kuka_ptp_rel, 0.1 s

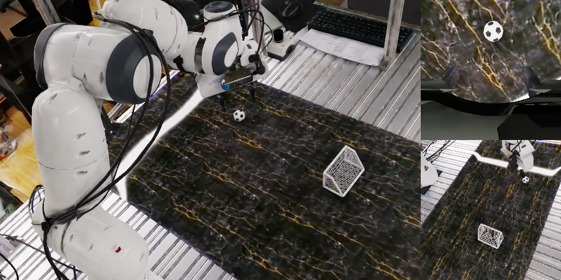R joints 5 20 8 -119 -4 139 4, 576 131 116, 0 1 -100, 83 -55 -1, 80. Camera -68 -525 1001, 41 53 -74, 63 -75 -19

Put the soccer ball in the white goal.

PTP_REL {A1 0.03, A2 1.48, A3 0.24, A4 0.94, A5 -0.72, A6 0.28, A7 -1.72}
